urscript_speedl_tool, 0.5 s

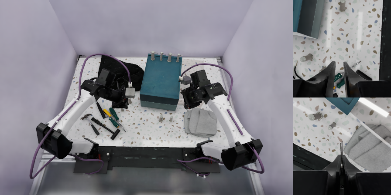R 198 779 398, -29 90 34, 88 11 46, 3. L -115 777 403, 72 70 2, 3 -1 -100, 13. Camera 979, -1 87 50, 100 1 0

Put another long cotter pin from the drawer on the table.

speedl(in_tool([-0.103, -0.032, 0.098, -0.14, 0.04, 0.36]), a=5) # right
rq_move(255) # right
speedl(in_tool([0.000, 0.000, 0.000, 0.00, 0.00, 0.00]), a=5) # left
rq_move(217) # left
